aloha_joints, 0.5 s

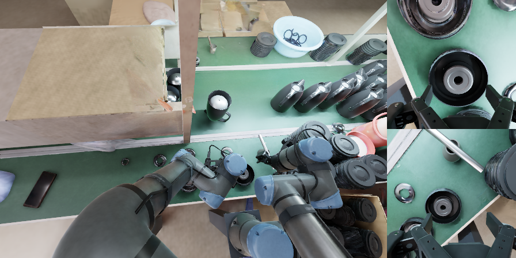R joints -92 -69 -149 -52 90 42, 251 -391 169, 0 1 -100, -71 -71 0, 87. L joints -135 -115 -124 -32 90 -120, 250 -182 62, 0 1 -100, 97 -26 0, 87. Camera 162 -2 896, 40 -9 -91, -10 -99 5
[-2.348, -2.003, -2.163, -0.555, 1.573, -2.098, 0.99, -1.612, -1.205, -2.594, -0.911, 1.575, 0.733, 1.00]

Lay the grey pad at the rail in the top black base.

[-2.257, -1.686, -2.166, -0.867, 1.575, -2.006, 1.00, -1.612, -1.205, -2.594, -0.911, 1.575, 0.733, 1.00]
